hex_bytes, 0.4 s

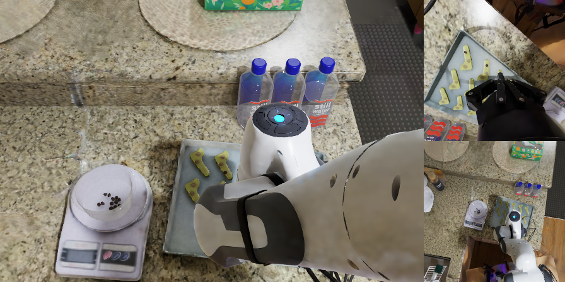R 93 786 363, 1 100 -1, -86 0 -50, 0. Camera 812, 2 80 60, 100 -2 0

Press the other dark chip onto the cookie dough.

7F98047FF800800800FFF
